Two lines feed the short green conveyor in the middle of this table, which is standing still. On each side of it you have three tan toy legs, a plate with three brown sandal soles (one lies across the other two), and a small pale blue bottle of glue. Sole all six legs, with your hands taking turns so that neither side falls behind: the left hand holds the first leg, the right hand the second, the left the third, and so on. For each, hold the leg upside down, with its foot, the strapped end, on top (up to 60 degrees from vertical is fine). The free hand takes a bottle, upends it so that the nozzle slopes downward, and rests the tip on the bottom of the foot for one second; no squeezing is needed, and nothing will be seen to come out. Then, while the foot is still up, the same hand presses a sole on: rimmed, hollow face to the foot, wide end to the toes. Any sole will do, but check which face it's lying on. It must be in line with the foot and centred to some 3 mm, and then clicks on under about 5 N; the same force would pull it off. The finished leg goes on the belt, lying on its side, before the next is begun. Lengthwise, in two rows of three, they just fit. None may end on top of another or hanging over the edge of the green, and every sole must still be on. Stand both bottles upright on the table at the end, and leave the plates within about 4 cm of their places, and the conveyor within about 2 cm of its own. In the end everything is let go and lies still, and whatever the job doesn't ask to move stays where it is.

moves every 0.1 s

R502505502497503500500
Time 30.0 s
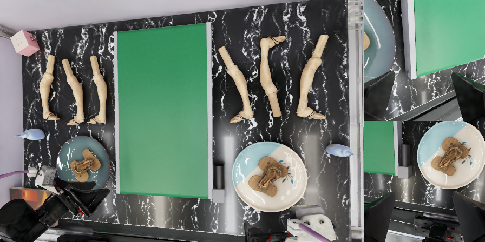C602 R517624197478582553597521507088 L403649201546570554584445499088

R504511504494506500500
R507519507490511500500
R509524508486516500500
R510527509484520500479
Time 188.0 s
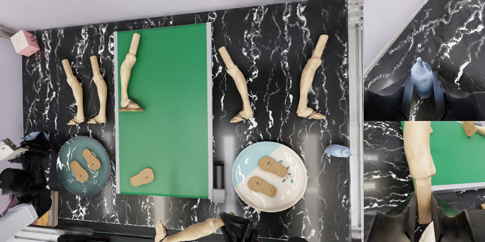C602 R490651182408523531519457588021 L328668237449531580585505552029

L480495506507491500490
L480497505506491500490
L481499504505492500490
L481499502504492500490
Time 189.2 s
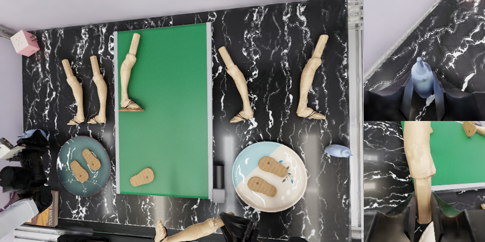C602 R490651182408523531519457588021 L325668239445527579582501557029

L496500498
L497499499
L498500499
hold
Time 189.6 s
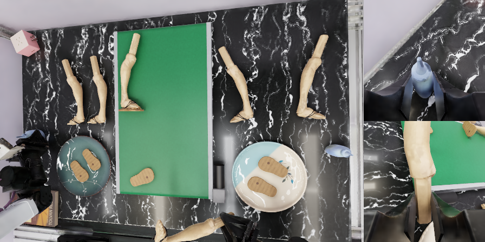C602 R490651182408523531519457588021 L324668238443527578581501559029

hold
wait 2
L500499500500500500540
L500500500500500500540
L500500500500500500540
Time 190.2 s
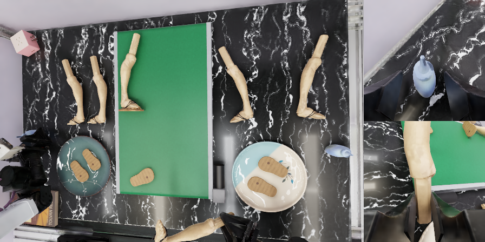C602 R490651182408523531519457588021 L323669238443528577580502559067

L501497502501501500512
L502496503502502501507
L502495503
L502495503
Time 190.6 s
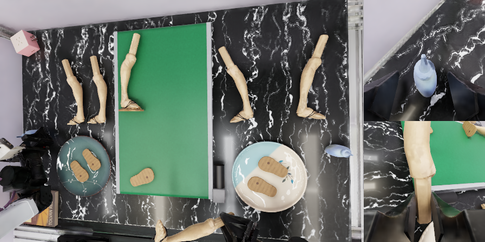C602 R490651182408523531519457588021 L323669237443528577580502559075

L502495503
L502495503
L508491493
L515486483
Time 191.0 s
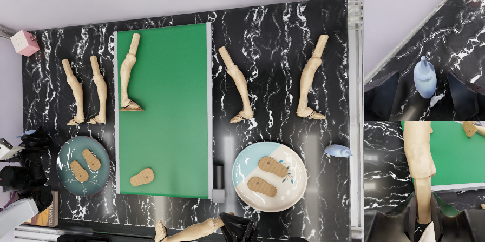C602 R490651182408523531519457588021 L323668238442527577580502559075

L524482472497505500500
L530476468494509500500
L530481474492510500500
L535492475486515500500
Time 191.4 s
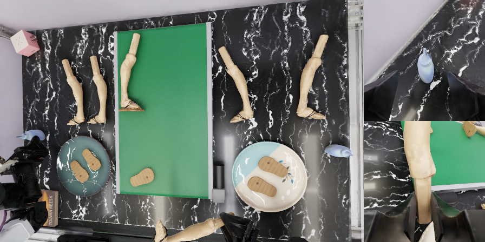C602 R490651182408523531519457588021 L329656230446524581583503555075

L540507475478518500500
L546514473473522500500
L550513473472524501500
L551514474471524501490
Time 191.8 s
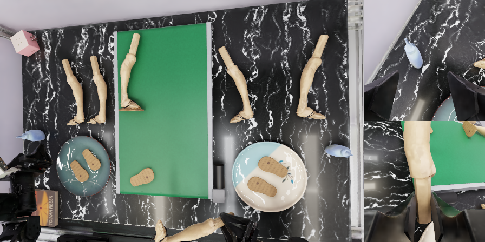C602 R490651182408523531519457588021 L340652225460535585592512538074

L552514476471524502490
L551509480472524503492
L550505480473524503500
L549505479473523504500
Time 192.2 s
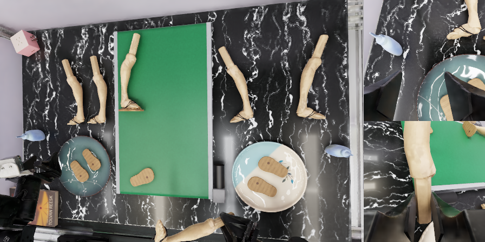C602 R490651182408523531519457588021 L354651223478551583597521513066

L548504477473522504500
L548504476474522505500
L547503475474522505500
L547503474474522506500
